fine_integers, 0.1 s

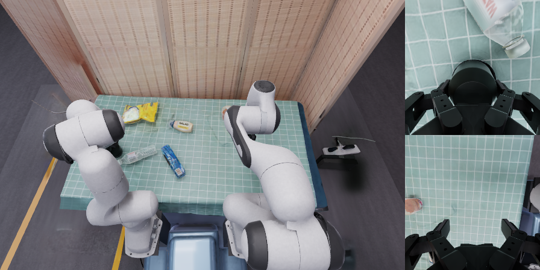R 335 -249 312, 3 0 -100, -100 -1 -3, 85. L 399 472 42, 1 0 -100, -98 19 -1, 70. Camera -196 -50 1195, 51 1 -86, 1 -100 0
33472,-24948,31238,-22176,22000,-318,8499,39883,47206,4199,-19960,24121,-130,6999

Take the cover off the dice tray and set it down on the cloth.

33471,-24948,31237,-22176,22000,-318,8500,42381,47356,4108,-20149,24084,5,3002
